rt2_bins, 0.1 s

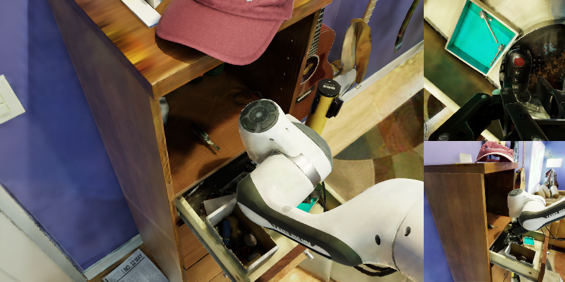R 526 -91 -78, 2 -31 -95, 63 74 -23, 31. Camera 220 293 764, 48 -30 -83, -53 -85 1

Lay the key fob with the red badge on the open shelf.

0 128 128 128 128 128 128 163
